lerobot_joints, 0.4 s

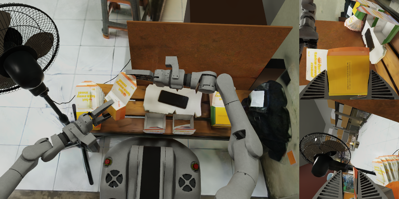R joints -18 -32 -42 -69 126 -64 2, 585 107 381, 14 98 -12, 24 -15 -96, 35. L joints 122 77 -21 -109 33 -26 19, 480 201 235, 69 -70 -18, -13 13 -98, 97. Camera -17 -9 1348, 44 2 -90, 5 -100 0
{"right_j1.pos": -17.8, "right_j2.pos": -32.4, "right_j3.pos": -41.9, "right_j4.pos": -69.4, "right_j5.pos": 126.3, "right_j6.pos": -63.8, "right_j7.pos": 2.4, "right_grip.pos": 29, "left_j1.pos": 122.2, "left_j2.pos": 77.3, "left_j3.pos": -21.1, "left_j4.pos": -109.0, "left_j5.pos": 33.5, "left_j6.pos": -26.2, "left_j7.pos": 19.4, "left_grip.pos": 81}

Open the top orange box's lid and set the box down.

{"right_j1.pos": -20.0, "right_j2.pos": -34.5, "right_j3.pos": -45.2, "right_j4.pos": -61.4, "right_j5.pos": 133.9, "right_j6.pos": -66.2, "right_j7.pos": 9.1, "right_grip.pos": 17, "left_j1.pos": 101.0, "left_j2.pos": 70.9, "left_j3.pos": -0.6, "left_j4.pos": -103.9, "left_j5.pos": 40.8, "left_j6.pos": -29.6, "left_j7.pos": 29.0, "left_grip.pos": 79}
